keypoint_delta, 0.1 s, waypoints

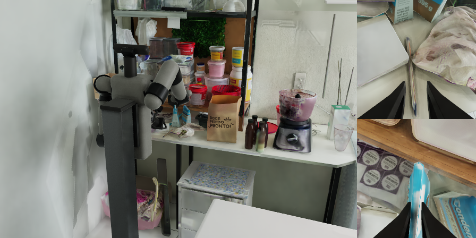R -23 698 2154, -4 83 56, 100 0 7, 12. L -93 773 1971, 51 58 63, 84 -17 -52, 25. Base. Camera 838, 0 34 94, 100 0 0

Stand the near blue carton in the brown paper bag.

R494486494514498503490498501 L501499500504500498496500503 B500500500
